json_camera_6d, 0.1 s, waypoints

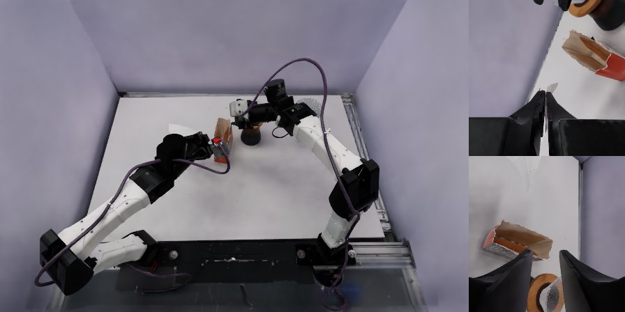R -5 -129 865, -90 3 44, -7 -99 -7, 30. L -106 -66 823, 48 -57 67, 38 82 42, 1. Camera 953, 0 -51 -86
{"right": {"position": [-0.005, -0.129, 0.865], "rotation": [-0.431, 0.095, -0.897, -0.073, -0.995, -0.071], "gripper": 0.030}, "left": {"position": [-0.106, -0.066, 0.823], "rotation": [0.791, -0.051, -0.610, 0.380, 0.823, 0.423], "gripper": 0.001}}

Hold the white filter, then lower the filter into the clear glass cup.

{"right": {"position": [-0.028, -0.114, 0.859], "rotation": [-0.158, 0.179, -0.971, -0.295, -0.947, -0.127], "gripper": 0.030}, "left": {"position": [-0.107, -0.066, 0.822], "rotation": [0.791, -0.050, -0.610, 0.381, 0.820, 0.427], "gripper": 0.000}}
